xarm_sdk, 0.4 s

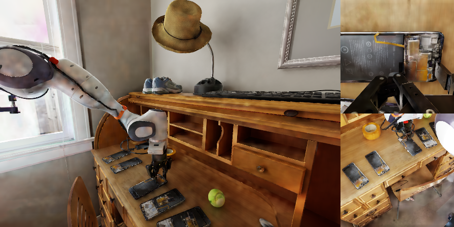R 684 -229 194, 0 -1 -100, 97 -22 0, 46. Camera 232 -642 638, 78 60 -19, 61 -79 0
arm.set_servo_cartesian([684.2, -229.1, 194.3, -179.9, 0.7, 77.1])
arm.set_gripper_position(460)

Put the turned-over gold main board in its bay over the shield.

arm.set_servo_cartesian([683.9, -229.7, 194.1, -180.0, 0.2, 77.7])
arm.set_gripper_position(57)
